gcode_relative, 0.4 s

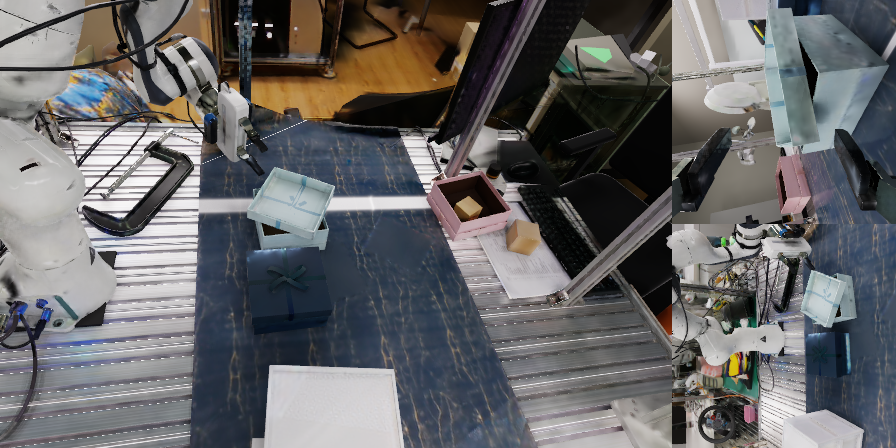R 366 252 117, 55 -81 -20, -5 20 -98, 81. Camera 317 -508 773, 22 63 -74, 97 -17 15

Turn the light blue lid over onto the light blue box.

G91 G1 X1.0 Y0.4 Z0.3 A0.0 B-0.2 C-0.2 S81.7
